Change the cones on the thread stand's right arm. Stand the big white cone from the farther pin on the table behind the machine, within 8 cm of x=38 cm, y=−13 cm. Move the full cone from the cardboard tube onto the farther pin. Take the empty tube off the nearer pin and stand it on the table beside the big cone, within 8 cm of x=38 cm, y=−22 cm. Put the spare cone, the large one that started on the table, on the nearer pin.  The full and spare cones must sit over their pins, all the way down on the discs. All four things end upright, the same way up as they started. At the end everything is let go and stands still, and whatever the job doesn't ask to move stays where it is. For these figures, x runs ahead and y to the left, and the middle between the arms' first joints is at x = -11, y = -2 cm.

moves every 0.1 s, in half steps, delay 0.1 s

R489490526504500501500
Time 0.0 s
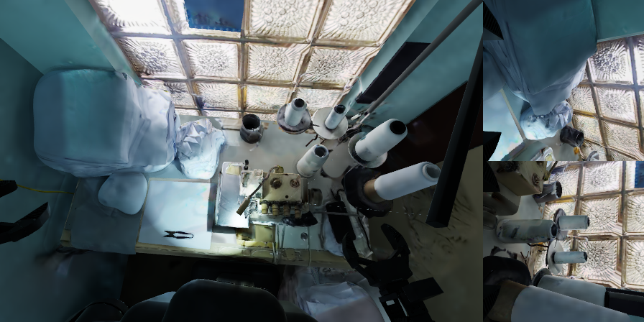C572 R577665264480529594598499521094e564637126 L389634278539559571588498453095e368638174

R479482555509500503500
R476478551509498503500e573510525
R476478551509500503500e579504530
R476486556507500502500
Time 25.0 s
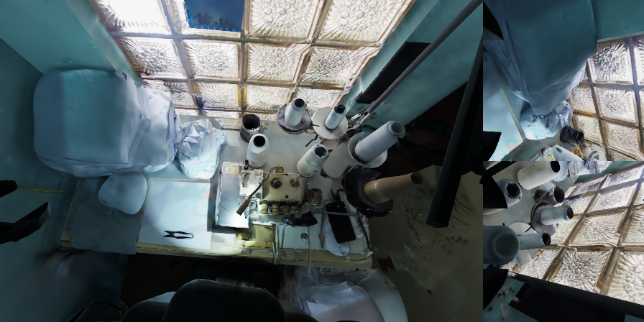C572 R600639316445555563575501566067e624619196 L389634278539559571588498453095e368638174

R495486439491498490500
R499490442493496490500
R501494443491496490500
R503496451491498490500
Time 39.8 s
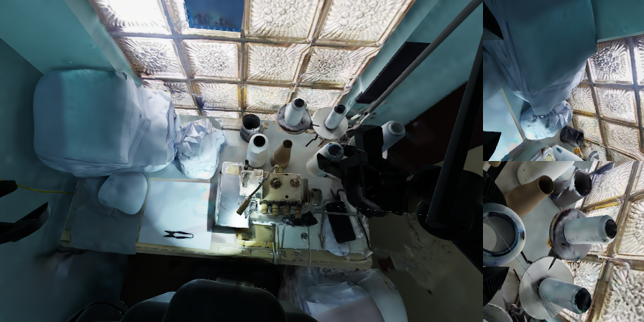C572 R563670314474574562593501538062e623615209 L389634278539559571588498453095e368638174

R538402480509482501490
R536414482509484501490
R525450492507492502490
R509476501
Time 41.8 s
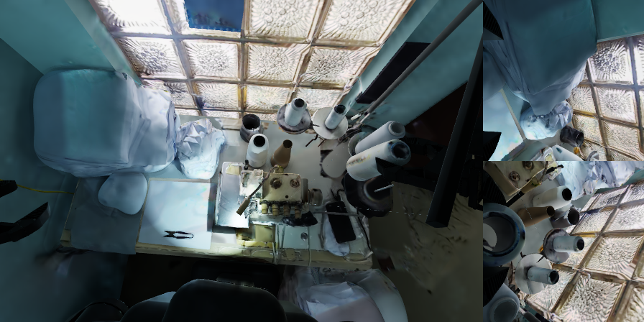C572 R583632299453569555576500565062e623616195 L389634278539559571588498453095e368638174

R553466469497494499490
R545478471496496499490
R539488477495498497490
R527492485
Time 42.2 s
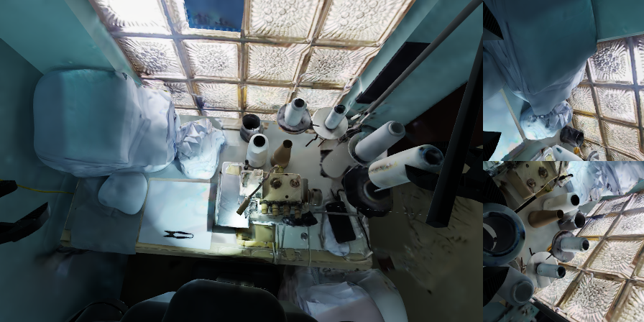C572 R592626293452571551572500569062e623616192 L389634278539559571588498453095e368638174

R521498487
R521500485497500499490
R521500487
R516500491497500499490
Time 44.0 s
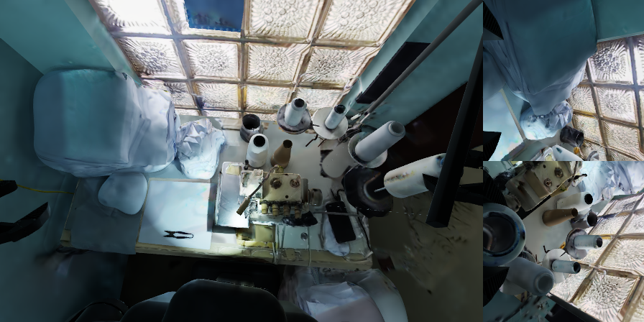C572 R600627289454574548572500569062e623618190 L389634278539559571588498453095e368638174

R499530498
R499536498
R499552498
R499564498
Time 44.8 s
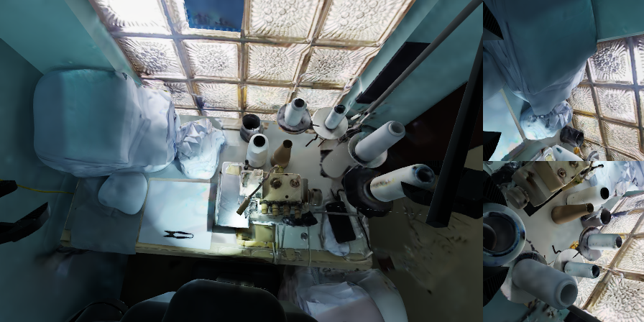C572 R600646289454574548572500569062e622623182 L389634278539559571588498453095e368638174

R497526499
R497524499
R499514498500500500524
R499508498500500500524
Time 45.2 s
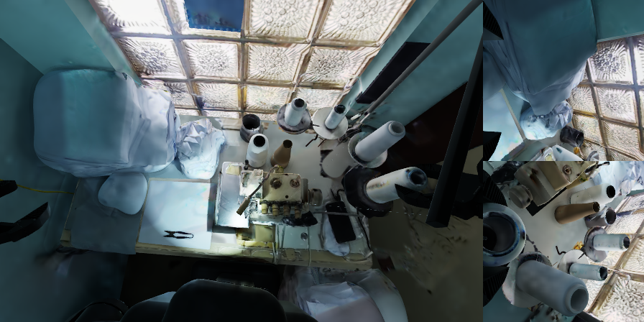C572 R600650289454574548572500569062e621624181 L389634278539559571588498453095e368638174

R499502498500500500521
R499504498500500500510
R499504498
hold
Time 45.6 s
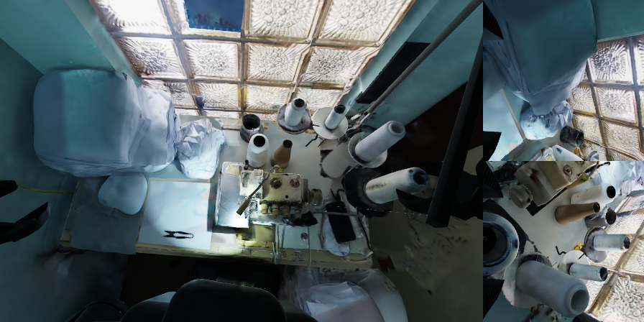C572 R600651289454574548572500569085e621625180 L389634278539559571588498453095e368638174

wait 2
R503490497
R508478491
R516452484
R523436480
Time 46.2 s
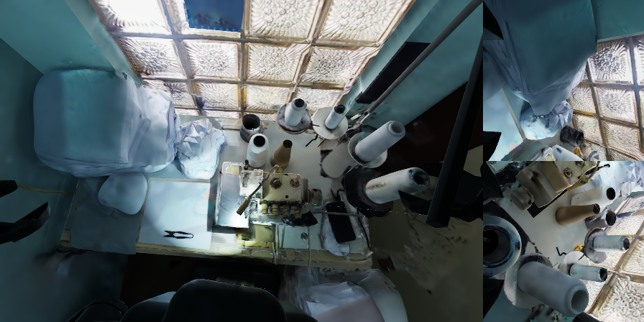C572 R600649288454574548572500570085e621625180 L389634278539559571588498453095e368638174

R526426481
R525426480
R515454489
R506484498
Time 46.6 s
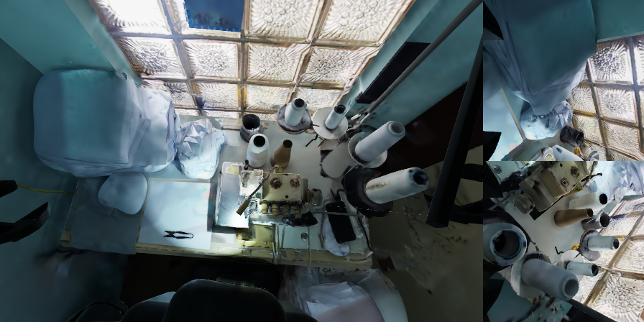C572 R605635283454574548572500569085e622623181 L389634278539559571588498453095e368638174

hold
hold
hold
hold
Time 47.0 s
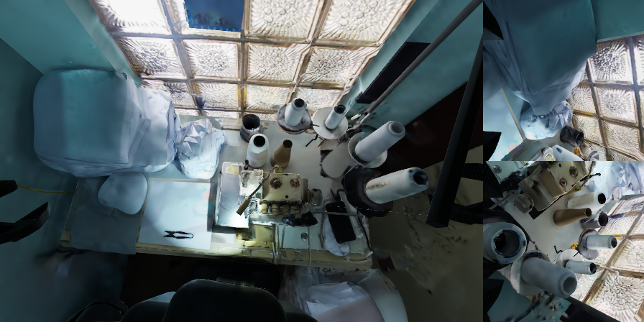C572 R605634283454574548572500569085e622622181 L389634278539559571588498453095e368638174

hold
hold
hold
hold
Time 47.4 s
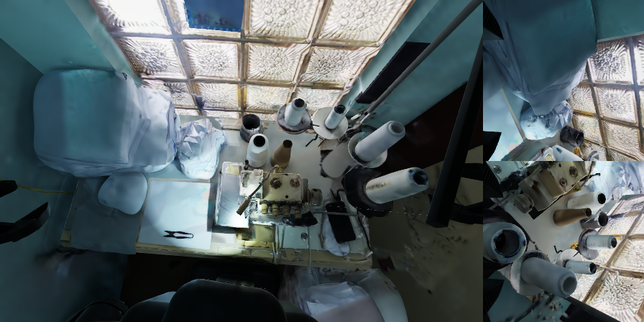C572 R606634283454574548572500569085e622622181 L389634278539559571588498453095e368638174

hold
hold
hold
hold
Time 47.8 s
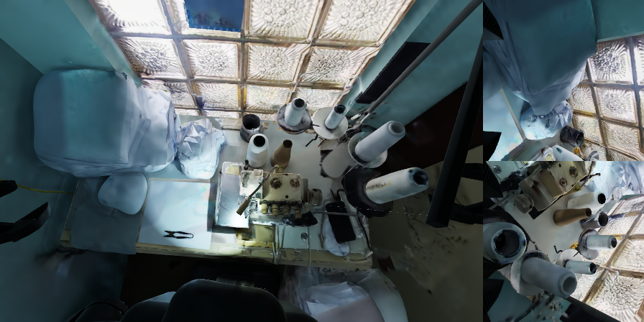C572 R606634283454574548572500569085e622622181 L389634278539559571588498453095e368638174

done
